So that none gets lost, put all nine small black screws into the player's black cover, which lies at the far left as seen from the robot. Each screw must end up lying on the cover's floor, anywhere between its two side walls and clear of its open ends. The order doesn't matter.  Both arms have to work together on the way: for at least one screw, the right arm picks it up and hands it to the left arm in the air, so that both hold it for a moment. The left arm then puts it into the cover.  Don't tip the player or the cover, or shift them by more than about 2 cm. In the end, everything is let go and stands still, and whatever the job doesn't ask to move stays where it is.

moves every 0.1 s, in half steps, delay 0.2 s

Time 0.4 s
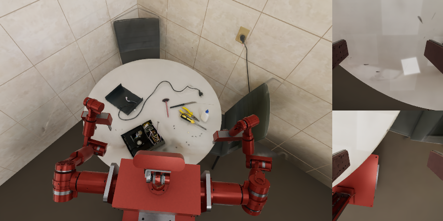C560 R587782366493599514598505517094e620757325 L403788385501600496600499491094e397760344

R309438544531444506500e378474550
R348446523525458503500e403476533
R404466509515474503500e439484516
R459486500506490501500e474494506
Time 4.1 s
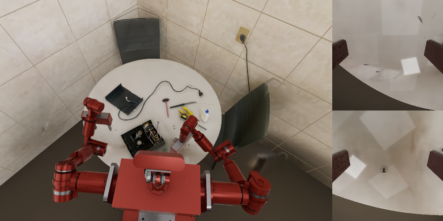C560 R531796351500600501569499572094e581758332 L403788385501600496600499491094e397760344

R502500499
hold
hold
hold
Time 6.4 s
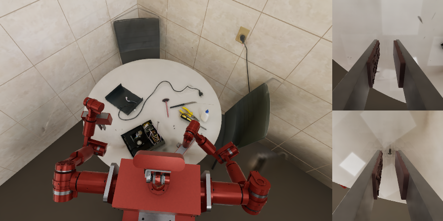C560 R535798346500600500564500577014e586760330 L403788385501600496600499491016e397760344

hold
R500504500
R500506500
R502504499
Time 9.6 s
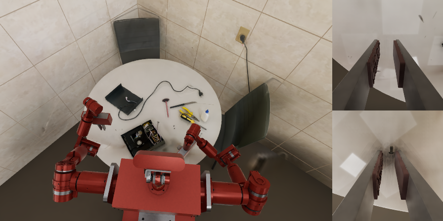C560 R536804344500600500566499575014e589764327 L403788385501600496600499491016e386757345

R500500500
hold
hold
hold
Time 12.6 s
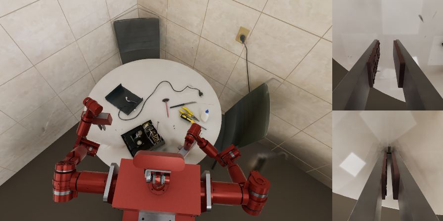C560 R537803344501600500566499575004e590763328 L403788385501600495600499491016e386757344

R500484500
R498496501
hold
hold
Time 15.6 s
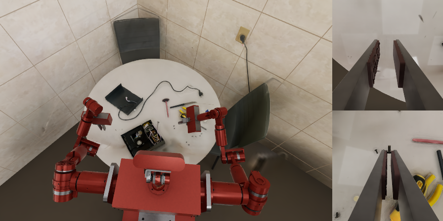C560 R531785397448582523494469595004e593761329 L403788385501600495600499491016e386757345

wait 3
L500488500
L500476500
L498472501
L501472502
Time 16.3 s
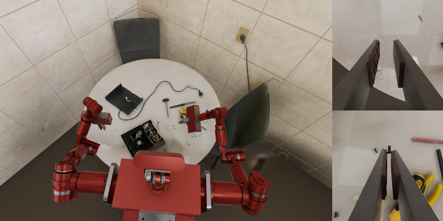C560 R531785397448582523494470595004e593761329 L403785385501600496600499491016e386756346

L501472502e484478515
L500472500e479476515
L497484500
L501496502
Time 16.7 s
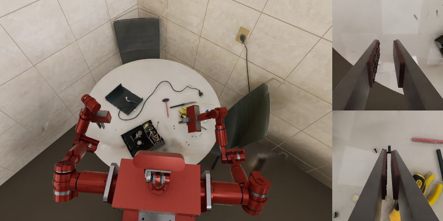C560 R531785397448582523494469595004e593761329 L403780385501600496600499491016e385753348

hold
hold
L504500502e500500500
L515504509503506497500e503500500
L530510517505512493500e504502499
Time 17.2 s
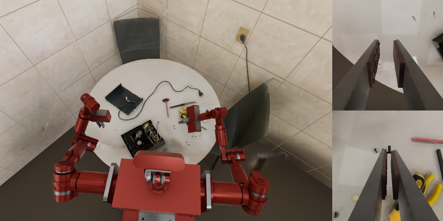C560 R531785397448582523494469595004e593761329 L404779385501600496600499491016e384752349

L546514527508518491500e506502501
L561516533511524488500e508502501
L572518537513528487500e508504501
L584520540514530486500e511504501
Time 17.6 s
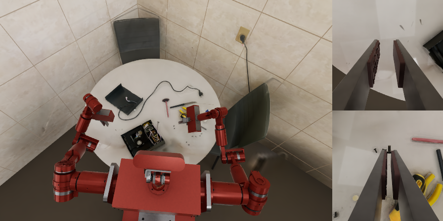C560 R531785397448582523494469595004e593761329 L413781391507600502597493478016e385752349

L597520540517534483500e513504500
L610520540520538481500e513506500
L616518537522540482500e514506501
L623516534523542481500e517504502
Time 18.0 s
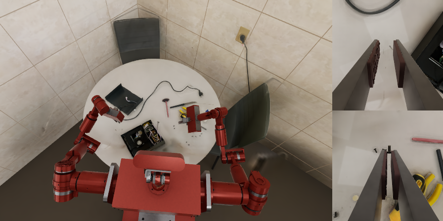C560 R531785397448582523494469595004e593761329 L434785400521597511587486452016e388753350

L631512528525542480500e516506500
L632508519528542480500e517506499
L634504512529542479500e517508499
L632500506529540479500e517506499
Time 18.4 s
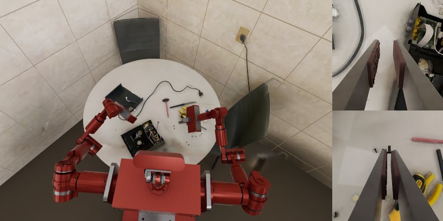C560 R531785397448582523494469595004e593761329 L461788406540589520565488425016e391754350

L628496499529540479500e517506499
L623492493529538479500e517506499
L618490484529536479500e517506499
L607486480530532480500e516506497
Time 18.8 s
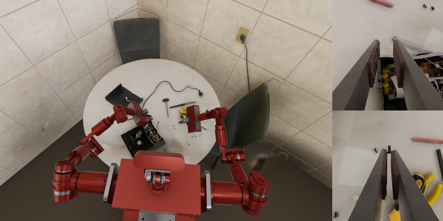C560 R531785397448582523494469595004e593761329 L489787407560576524538499408016e395755349

L601484475529530482500e516506497
L587482473525526483500e514504499
L578482472525522483500e513504497
L567484474521520485500e510504497
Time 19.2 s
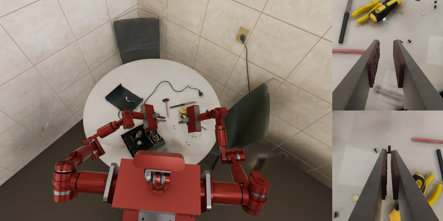C560 R531785397448582523494469595004e593761329 L511783402575561523517516403016e398756349

L555486476518516488500e512504498
L542486479514512489500e507502499
L529490484511510491500e504502499
L515496490506504495500e504502499
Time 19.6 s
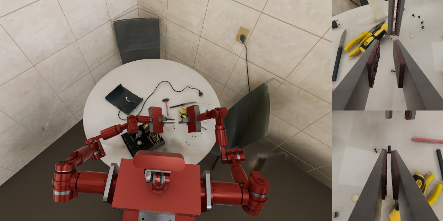C560 R531785397448582523494469595004e593761329 L523780397584550521507528404016e400757348

L505498496e503500500
hold
hold
hold
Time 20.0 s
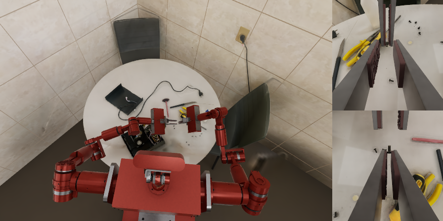C560 R531785397448582523494469595004e593761329 L525780395585548521506530405016e400757348

hold
L506502501
L508504501
L508504501
L507504502e529524476
L506504501e534528469
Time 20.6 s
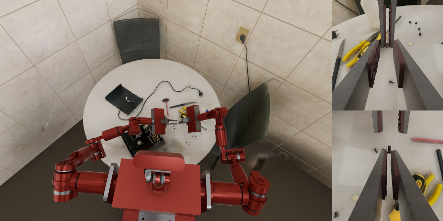C560 R531785397448582523494469595004e593761329 L526780396585548521507530405016e402758347

L506504498
L506502501
L504502502
L506502501e523512484
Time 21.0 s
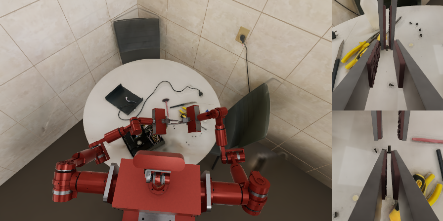C560 R531785397448582523494469595004e593761329 L527781396585548521507530405016e406762344

L506502501e525514483
L504502499
L503502500
L504502502
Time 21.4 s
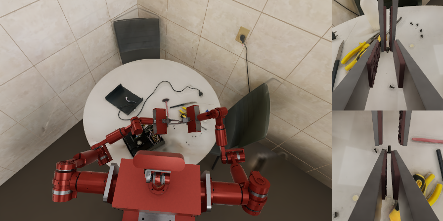C560 R531785397448582523494469595004e593761329 L528781396585547521507530405016e409763342

L506502501
L504502499
L503502500e515504493
L504502502e515504493
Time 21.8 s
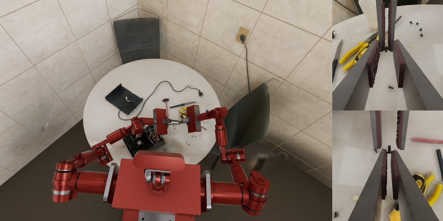C560 R531785397448582523494469595004e593761329 L529782396585548521507530405016e410763342

L504502499
hold
hold
hold
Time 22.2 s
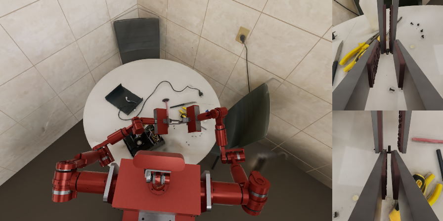C560 R531785397448582523494469595004e593761329 L529782396585547521507530405016e411764341

L500500500501500502485
L500500500501500502485
hold
hold
hold
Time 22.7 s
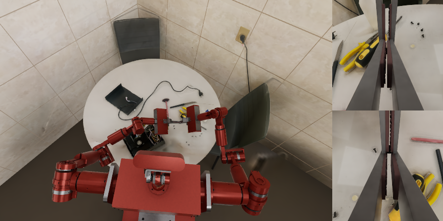C560 R531785397448582524495469595004e593761329 L529782396585548521506531405001e411764341

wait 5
R500500500500500500514
R500500500500500500511
hold
hold
hold
hold
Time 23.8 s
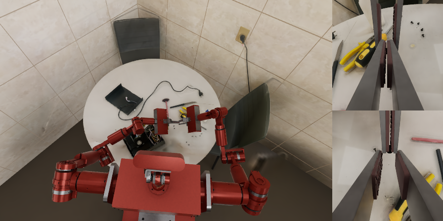C560 R531785397448582524494469595015e593761329 L529782397585548521506531405001e411763342

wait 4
L499478493
L497456487
L484428500
L471410516
L482446512
L497488505
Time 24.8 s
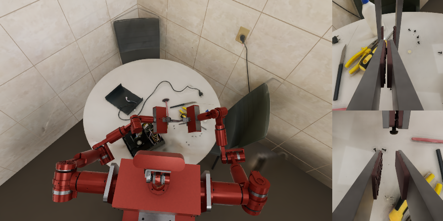C560 R531785397448582524494469595015e593761329 L526768396585548521506531405001e411761344

hold
hold
hold
hold
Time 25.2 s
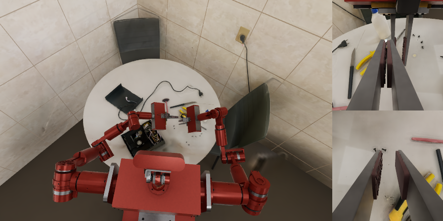C560 R531785397448582524494469595015e593761329 L526766397585548522506531405001e410759346

L492498519497494497500e497500500
L468496575494476492500e495506494
L427496642491454486500e493512488
L379504691490434482500e488518479
L328520710488422479500e487522474
L281536704488418479500e486524470
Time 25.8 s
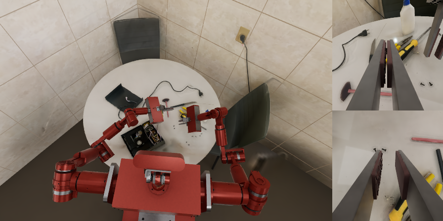C560 R531785397448582524494469595015e593761329 L511765424579542545539523411001e408761344

L249552676491418479500e488524469
L234566636492422481500e488524466
L243574590493430485500e489522468
L276570554494442489500e493518472
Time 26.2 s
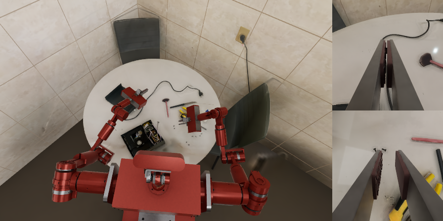C560 R531785397448582524494469595015e593761329 L459776463546537581586506449001e406766338

L331558524495458494500e495512478
L401534508497476497500e497508487
L463514502499492498500e498504494
L494502499
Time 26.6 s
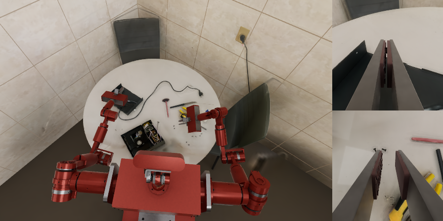C560 R531785397448582524494469595015e593761329 L422787470519538591598500479001e404769333

hold
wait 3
L495510504
L489520509501498502500
L486522509
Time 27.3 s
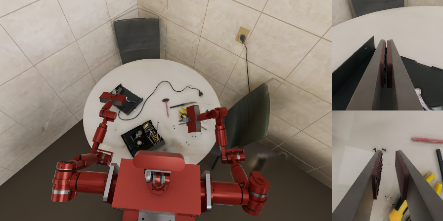C560 R531785397448582524494469595015e593761329 L421788470519538591598499480001e404769333

L488524507500498500500
L489522509
L489520509500498500500
L494522505
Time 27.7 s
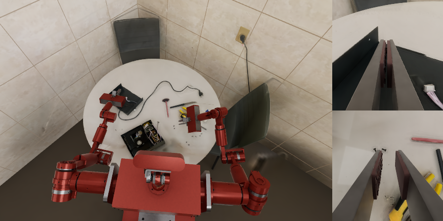C560 R531785397448582524494469595015e593761329 L419795471518538591598499481001e404769333

L498526501
L500526500
L500514500
L500508500
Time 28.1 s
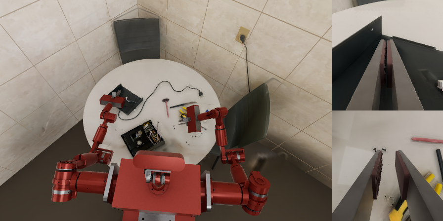C560 R531785397448582524494469595015e593761329 L417800472517538591598499482001e404768334

L500508500
L500506500500500500514
L500500500500500500511
hold
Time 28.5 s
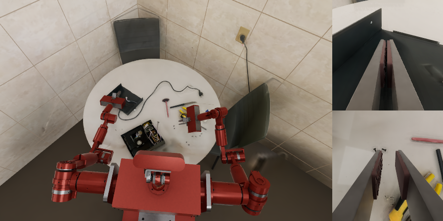C560 R531785397448582524494469595015e593761329 L417801472517538591598499482008e404768334

hold
hold
hold
L500484500
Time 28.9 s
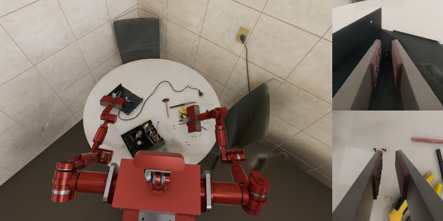C560 R531785397448582524494469595015e593761329 L417801472517538591598499482012e404768334

L500468500
L500452500
L500438500
L500462500
L500492500
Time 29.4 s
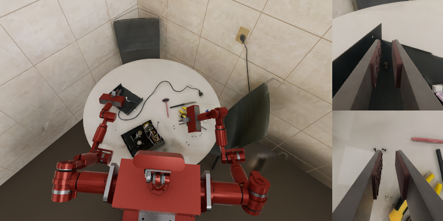C560 R531785397448582524494469595015e593761329 L417791472517538591598500482012e404768334

hold
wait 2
R497504503502496499500e497500500
R489512506505488491500e485494507
R479522509508478481500e471484516
